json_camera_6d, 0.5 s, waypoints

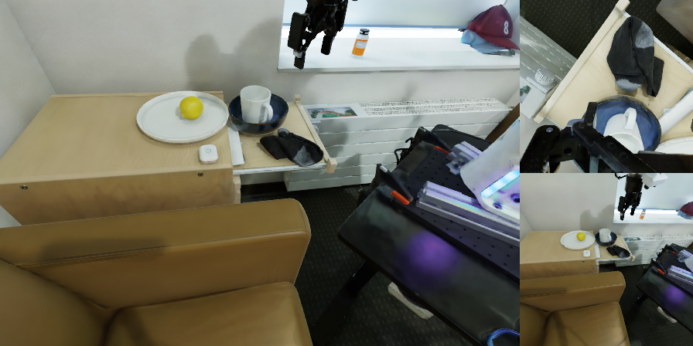R 114 -243 548, -2 64 77, -72 53 -45, 84. Camera 487, 6 -69 -72
{"arm": {"position": [0.114, -0.243, 0.548], "rotation": [0.696, 0.562, -0.447, -0.718, 0.529, -0.453], "gripper": 0.084}}

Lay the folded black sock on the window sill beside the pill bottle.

{"arm": {"position": [0.029, -0.142, 0.655], "rotation": [0.601, 0.644, -0.475, -0.798, 0.441, -0.411], "gripper": 0.084}}
